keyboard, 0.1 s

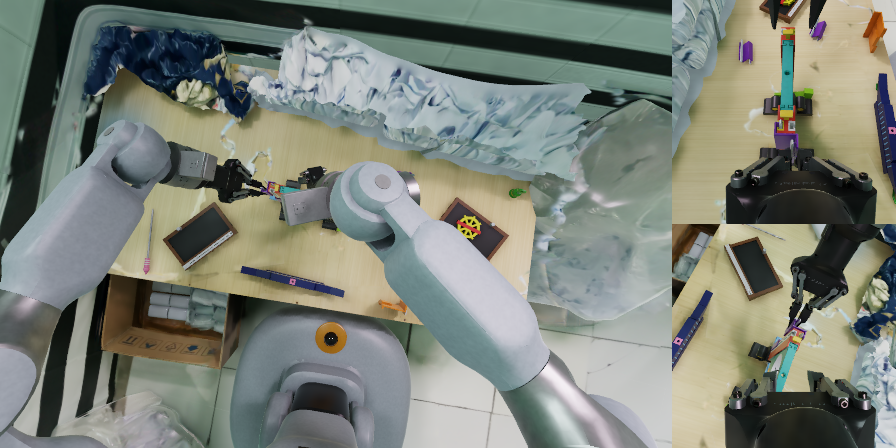R -74 681 109, -37 91 18, -16 -25 95, 36. L -174 784 126, 50 86 -8, -18 2 -98, 8. Camera 987, -1 100 6, 100 1 0

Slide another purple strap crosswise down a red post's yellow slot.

R> x1 L> f3 x7
